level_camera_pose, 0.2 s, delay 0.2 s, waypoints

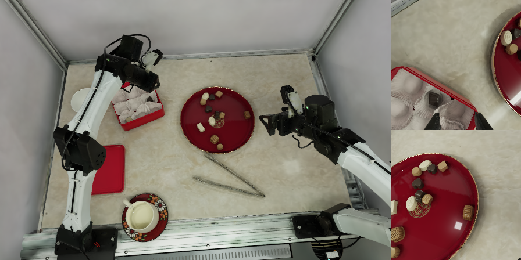R 262 744 378, -44 63 63, 89 20 42, 90. L -155 771 523, 34 88 34, 83 -11 -54, 31. Camera 927, 0 92 40, 100 0 0
R566686344456563563589520542090 L461693381534588534583489446031

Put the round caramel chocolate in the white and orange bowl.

R566686345456563563589520542090 L471697374532590530584488447030
